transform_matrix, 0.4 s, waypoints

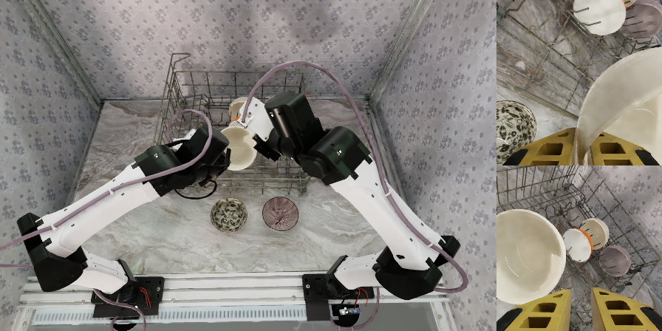R 289 -85 380, 72 36 -59, 66 -61 44, 14. L 273 22 262, 58 -28 -77, 41 -71 57, 6. Camera -119 -48 902, 51 0 -86, -2 -100 -1
right matrix: 0.204 0.663 0.721 0.289 0.711 -0.607 0.356 -0.085 0.673 0.439 -0.595 0.380; gripper: 0.014
left matrix: 0.706 0.409 0.578 0.273 0.644 -0.711 -0.283 0.022 0.295 0.572 -0.765 0.262; gripper: 0.006

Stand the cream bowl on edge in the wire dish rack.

right matrix: 0.204 0.662 0.721 0.290 0.710 -0.607 0.357 -0.085 0.674 0.439 -0.594 0.380
left matrix: 0.679 0.380 0.628 0.282 0.668 -0.674 -0.316 0.016 0.303 0.634 -0.711 0.280; gripper: 0.000
